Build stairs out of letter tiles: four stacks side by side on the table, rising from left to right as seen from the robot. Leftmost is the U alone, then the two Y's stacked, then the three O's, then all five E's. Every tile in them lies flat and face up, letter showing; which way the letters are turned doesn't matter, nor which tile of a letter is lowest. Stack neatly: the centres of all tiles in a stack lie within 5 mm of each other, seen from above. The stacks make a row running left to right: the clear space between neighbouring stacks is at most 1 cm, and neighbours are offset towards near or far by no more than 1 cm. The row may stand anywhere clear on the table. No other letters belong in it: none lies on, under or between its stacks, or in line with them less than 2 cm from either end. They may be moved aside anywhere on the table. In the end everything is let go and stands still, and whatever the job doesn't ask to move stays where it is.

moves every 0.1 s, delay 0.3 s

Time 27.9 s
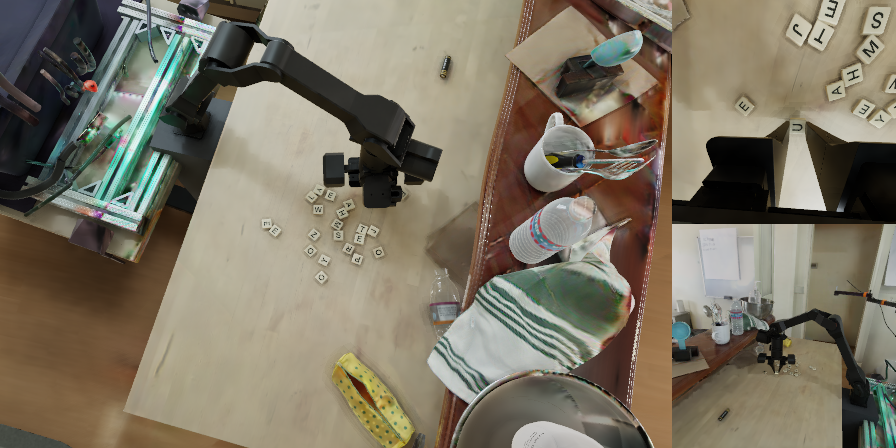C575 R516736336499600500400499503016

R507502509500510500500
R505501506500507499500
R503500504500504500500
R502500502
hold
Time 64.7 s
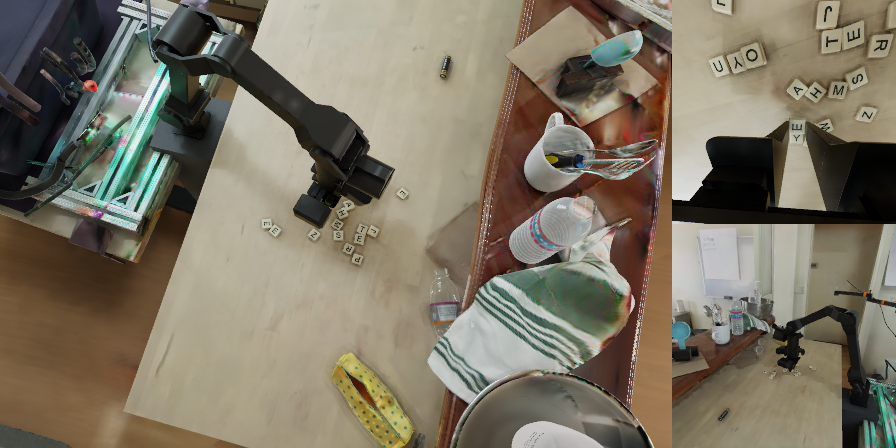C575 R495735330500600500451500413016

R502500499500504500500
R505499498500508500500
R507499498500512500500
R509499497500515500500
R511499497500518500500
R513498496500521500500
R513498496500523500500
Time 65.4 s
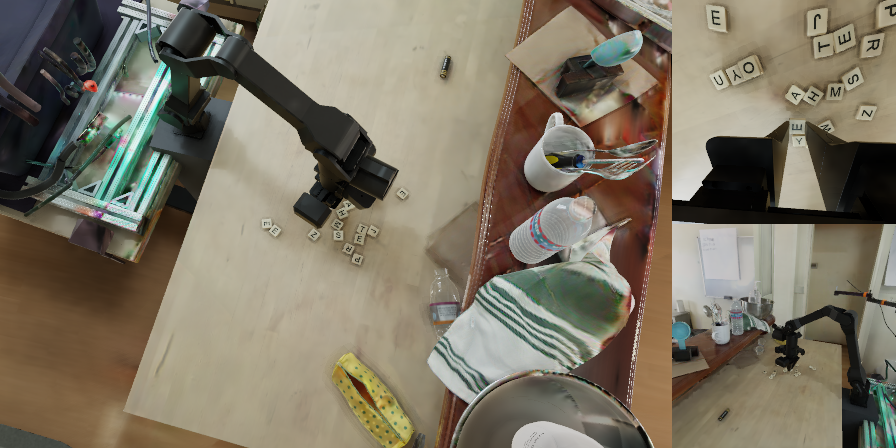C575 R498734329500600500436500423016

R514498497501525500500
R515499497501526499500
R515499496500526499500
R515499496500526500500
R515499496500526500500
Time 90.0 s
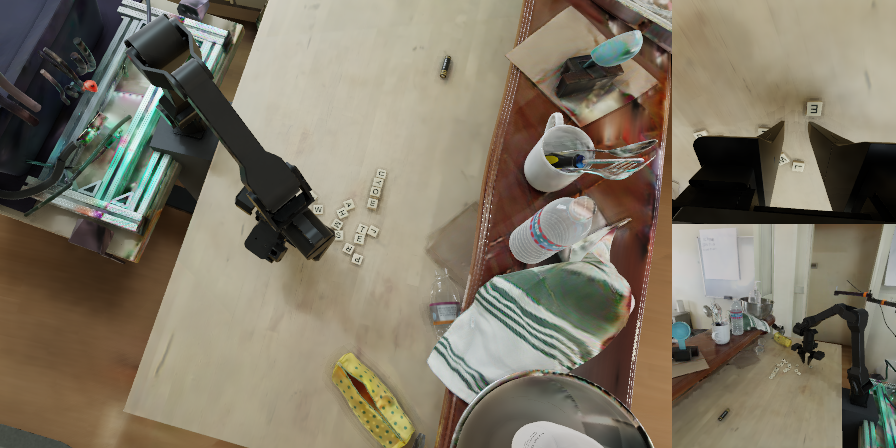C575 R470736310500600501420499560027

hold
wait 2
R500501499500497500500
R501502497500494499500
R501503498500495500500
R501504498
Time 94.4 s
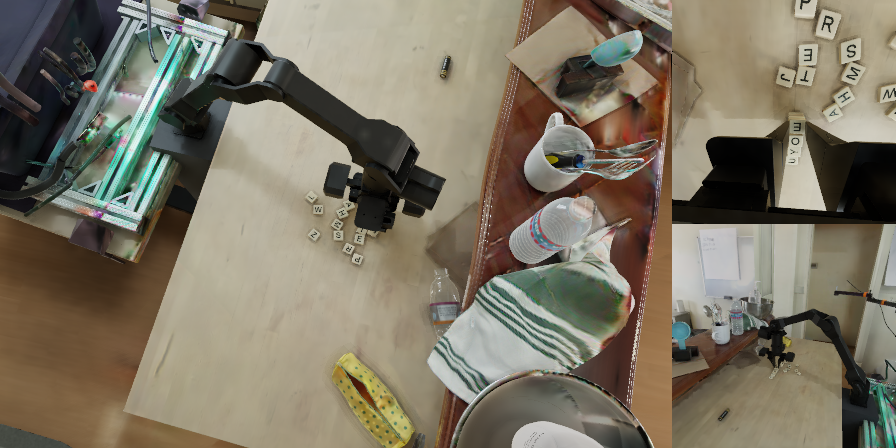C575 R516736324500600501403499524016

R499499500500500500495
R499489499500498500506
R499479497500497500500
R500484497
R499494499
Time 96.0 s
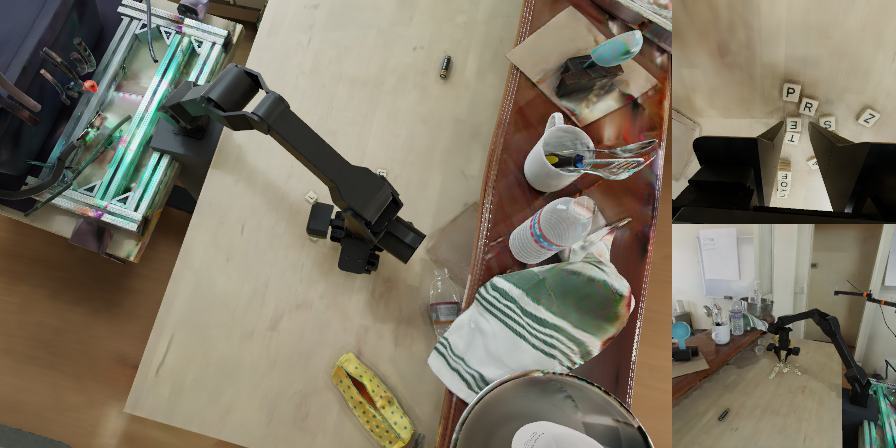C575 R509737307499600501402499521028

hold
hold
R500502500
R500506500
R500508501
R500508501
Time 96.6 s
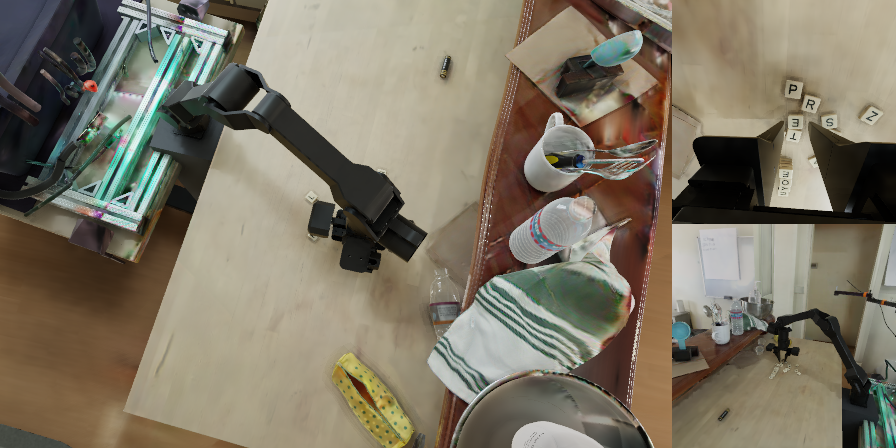C575 R509737306500600501402500521028

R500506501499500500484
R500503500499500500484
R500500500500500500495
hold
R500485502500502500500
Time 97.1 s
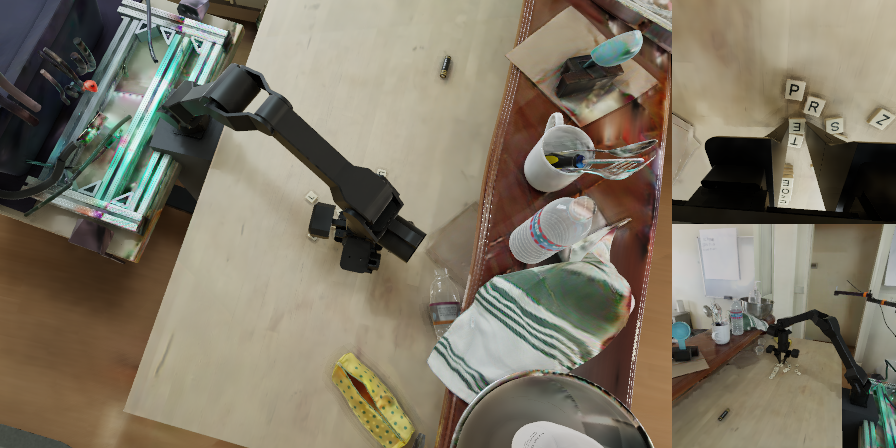C575 R510740307500600500402500521016

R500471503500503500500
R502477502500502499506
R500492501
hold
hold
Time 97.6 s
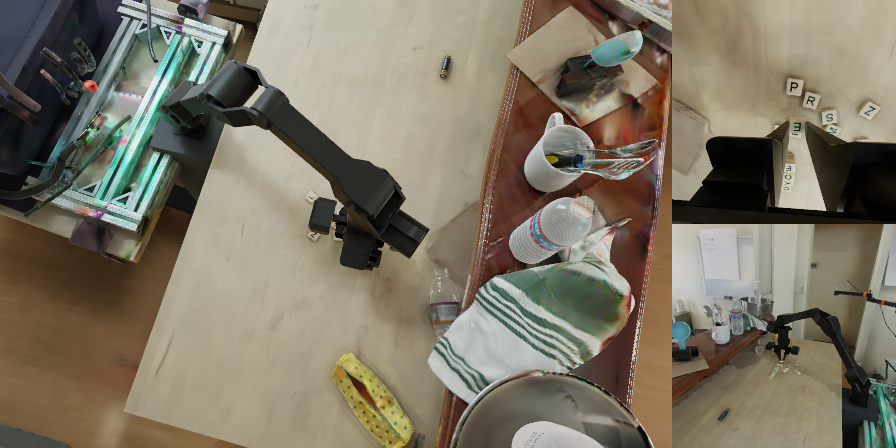C575 R509732308500600501403500524016

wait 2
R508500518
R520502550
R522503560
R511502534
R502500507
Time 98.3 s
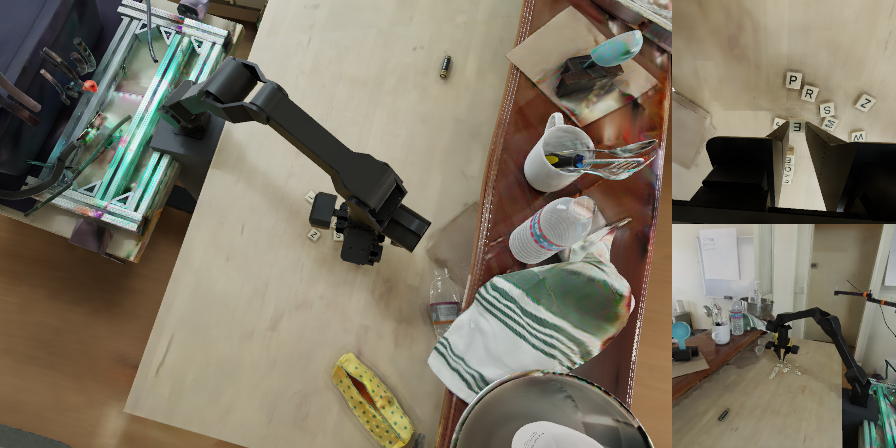C575 R513733315500600500403500524016

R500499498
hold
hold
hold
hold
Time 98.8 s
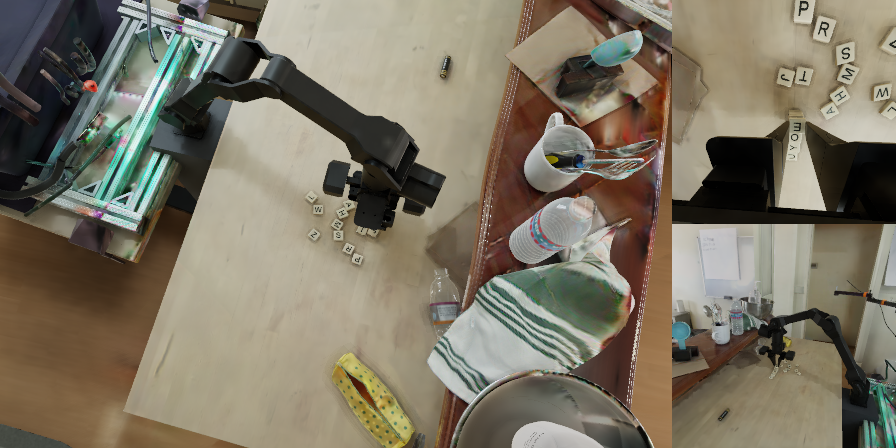C575 R516733324500600501403500524016

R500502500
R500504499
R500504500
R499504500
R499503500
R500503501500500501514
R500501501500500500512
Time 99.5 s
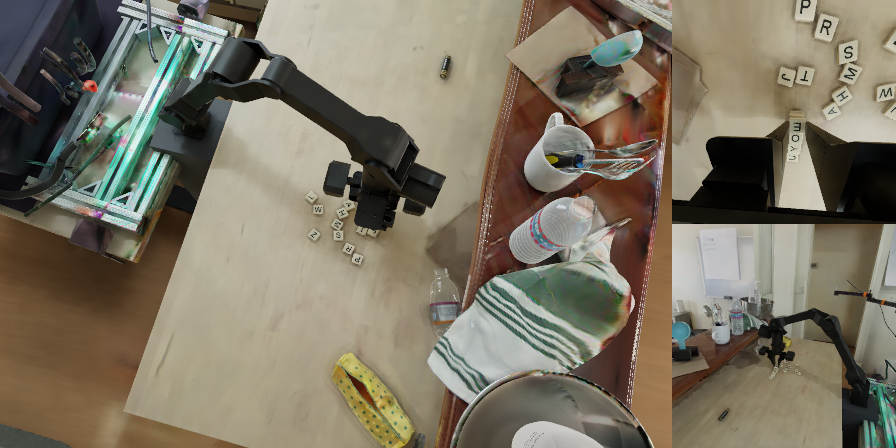C575 R516734324500600500403500524016

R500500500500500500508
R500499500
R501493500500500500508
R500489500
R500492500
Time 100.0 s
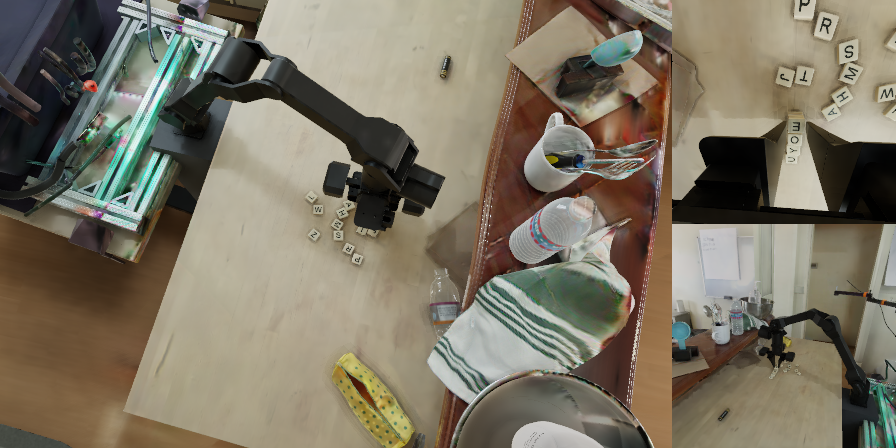C575 R516735324500600500403500524028

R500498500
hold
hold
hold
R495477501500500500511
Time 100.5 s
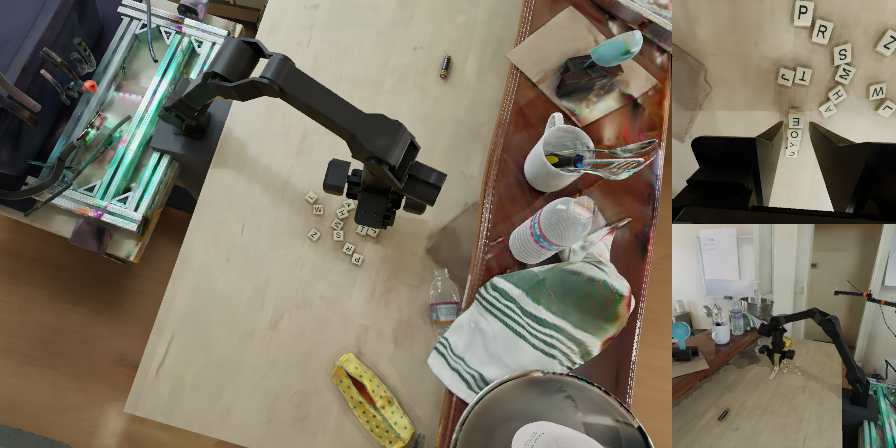C575 R516732324500600500403500524029

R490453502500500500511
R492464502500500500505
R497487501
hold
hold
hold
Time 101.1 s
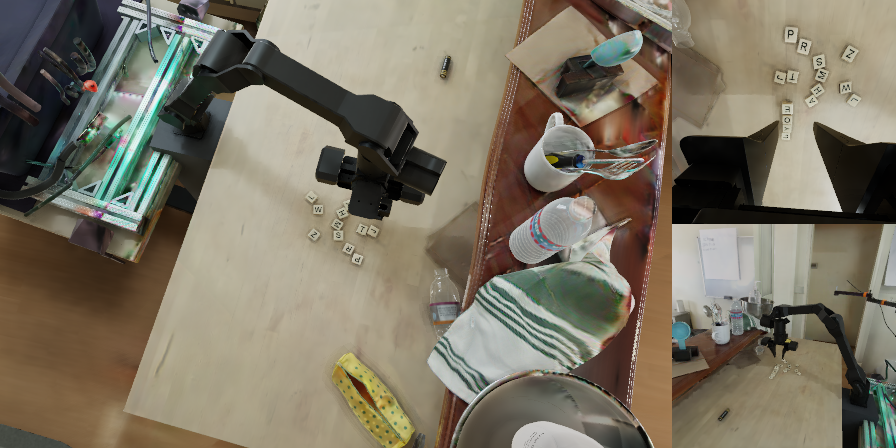C575 R514720325500600500403500524039

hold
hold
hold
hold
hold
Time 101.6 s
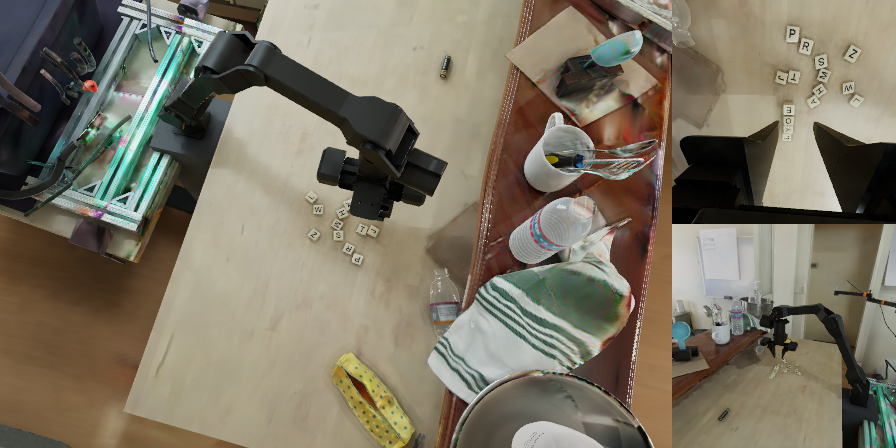C575 R514720325500600500403500524039

hold
hold
hold
hold
hold
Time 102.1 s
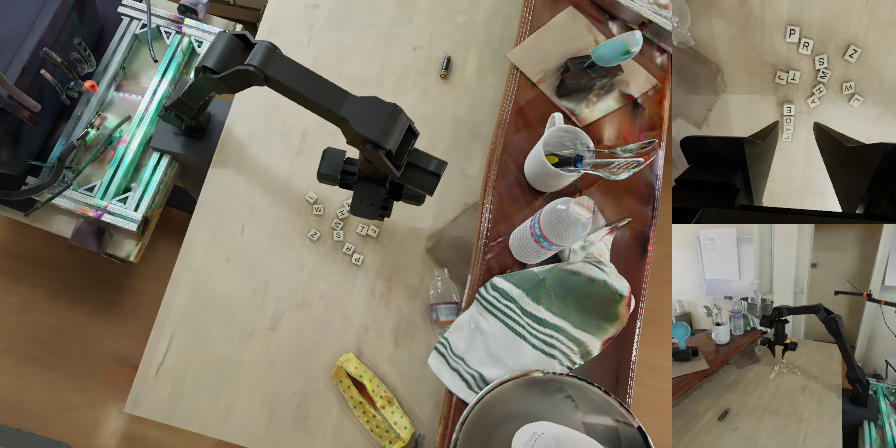C575 R514720325500600500403500524039

hold
hold
hold
hold
hold
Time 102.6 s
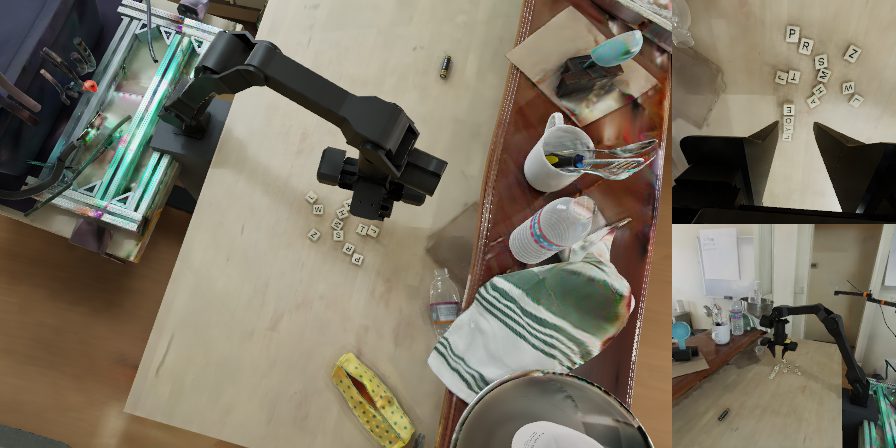C575 R514720325500600500403500524039

done
